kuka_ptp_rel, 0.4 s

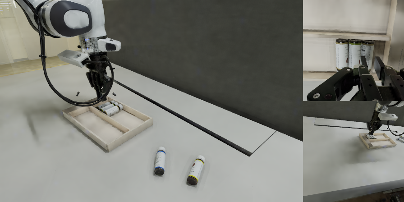R joints 4 43 5 -103 -4 145 3, 637 101 60, -1 0 -100, -14 99 0, 20. Camera 388 -509 356, 56 70 -45, 77 -63 -2

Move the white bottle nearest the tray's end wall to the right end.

PTP_REL {A1 0.19, A2 1.54, A3 -0.18, A4 0.66, A5 -0.02, A6 0.89, A7 0.04}
